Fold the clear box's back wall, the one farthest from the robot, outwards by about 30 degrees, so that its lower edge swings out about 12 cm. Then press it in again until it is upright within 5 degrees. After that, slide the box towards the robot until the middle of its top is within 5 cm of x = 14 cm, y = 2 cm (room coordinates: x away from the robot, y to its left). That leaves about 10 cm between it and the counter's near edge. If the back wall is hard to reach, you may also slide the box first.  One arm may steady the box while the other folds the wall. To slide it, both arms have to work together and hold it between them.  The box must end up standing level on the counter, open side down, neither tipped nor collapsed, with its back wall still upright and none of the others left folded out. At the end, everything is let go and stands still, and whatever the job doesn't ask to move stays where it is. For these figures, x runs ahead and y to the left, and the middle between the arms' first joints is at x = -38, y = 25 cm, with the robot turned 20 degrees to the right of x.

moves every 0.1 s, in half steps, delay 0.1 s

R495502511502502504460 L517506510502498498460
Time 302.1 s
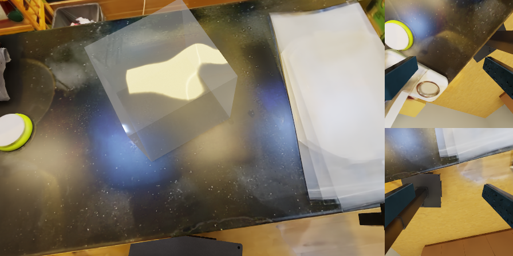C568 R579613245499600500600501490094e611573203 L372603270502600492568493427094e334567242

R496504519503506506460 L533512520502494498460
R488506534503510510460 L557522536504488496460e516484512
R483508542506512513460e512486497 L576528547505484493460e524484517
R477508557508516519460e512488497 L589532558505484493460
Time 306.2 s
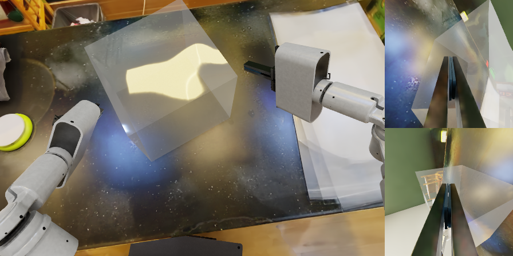C568 R525623337438543565521590461000e568582217 L433626309499561579552433553000e384609212

R455502491 L524500519e503482528
R473502489 L522500516e501482526
R481502490 L518498512
R487502491 L513498509
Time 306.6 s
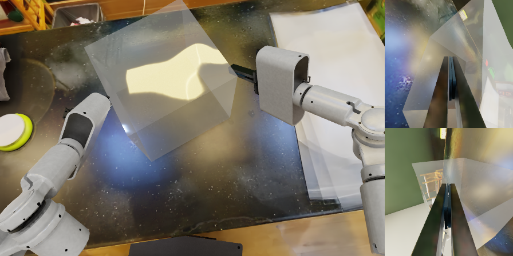C568 R515623335437543565521589460000e563585215 L437626313500562579552433553000e385605217

R493500495 L506500503
hold
hold
hold
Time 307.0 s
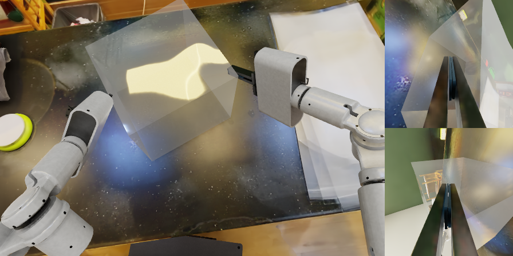C568 R514623335438544565521589460000e563587214 L438626314499561579553433553000e386604218

R499500490500502500500 L502498500500504500500
R500498480500506500500 L502498502500508500500
R502502468500510500500 L502498500500510500500
R504504461500512500500 L500500498500512500500
R505506453500514500500 L498500498500516500500
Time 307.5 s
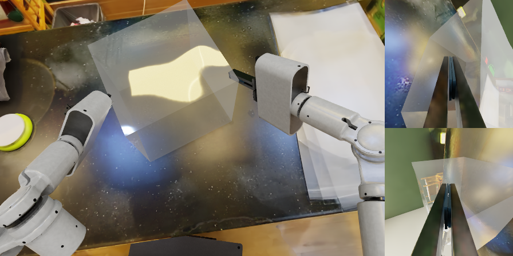C568 R515623330442543569518589459000e564595206 L438626314503561579556433550000e383605218

R504504447500518500500 L498500498500520500500
R505504437500520498500 L500500498500522498500
R504504431500522498500 L500502500500524498500
R501506425500526498500 L502502500500526500500
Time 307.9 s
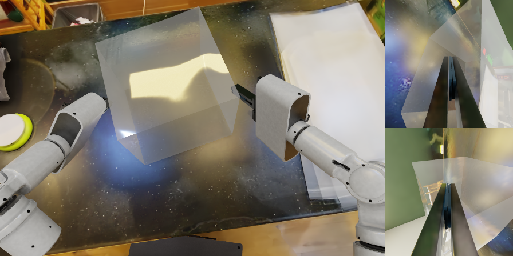C568 R516623319452543576512589457000e562607192 L438626314515561577562433541000e374606219

R499504424500526498500 L502500500500526500500
R496504430500524500500 L504502502500526500500
R494504434500524500500 L506502501500524500500e464496504
R493502442500520500500 L506500501500520500500e474496503
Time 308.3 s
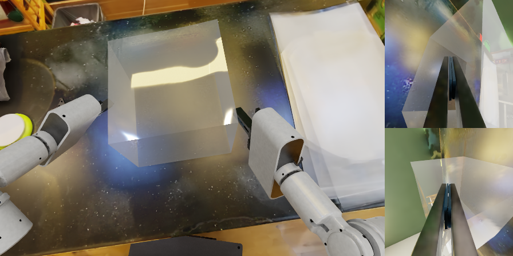C568 R517623306466544583505589455000e554615176 L438626314528561574569433530000e364605221

R494502450500518500500 L506500501498518498500
R495502460498514500500 L506502499498516498500
R492500467498512500500e475502463 L506500501500512500500
R504500481500508500500e508506483 L496500500500506500500
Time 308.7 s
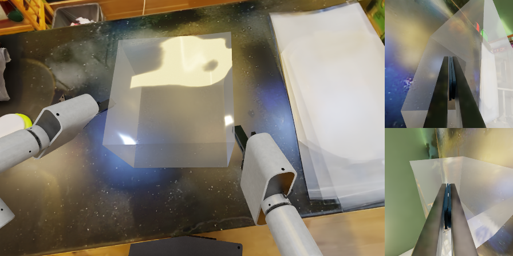C568 R516624295477544587499589455000e541617163 L440626314538562569572433520000e358604222

R513500494 L486500500
R524500513 L484500504
R529498527 L481500510
R530508553500492500500 L476502519
